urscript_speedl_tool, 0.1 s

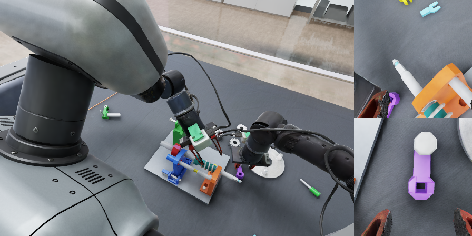R 220 622 326, 1 100 8, 99 0 -12, 39. L 94 514 304, 49 68 -54, -87 37 -32, 51. Camera 696, 0 76 66, 100 0 0

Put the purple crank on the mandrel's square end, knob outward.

speedl(in_tool([-0.006, 0.010, 0.073, -0.01, -0.08, -0.04]), a=5) # right
rq_move(135) # right
speedl(in_tool([0.000, 0.000, 0.000, 0.00, 0.00, 0.00]), a=5) # left
rq_move(101) # left
